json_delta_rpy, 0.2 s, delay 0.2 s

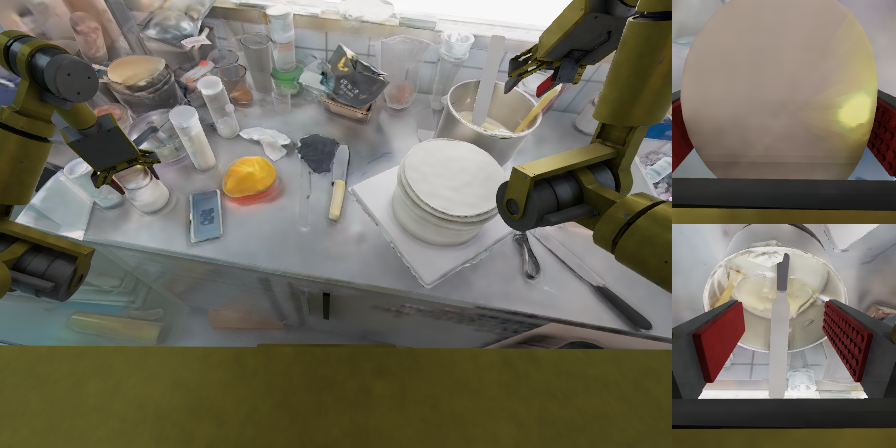R 598 -387 329, 46 -6 -88, 13 99 0, 55. L 540 485 79, 14 11 -98, 60 -80 0, 77. Base. Head 0 57. Camera 60 0 657, 54 -2 -84, 0 -100 3

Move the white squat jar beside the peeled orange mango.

{"right": {"grip": 0.66}, "left": {"position": {"x": -0.4, "y": 0.0, "z": 3.6}, "grip": 0.44}}
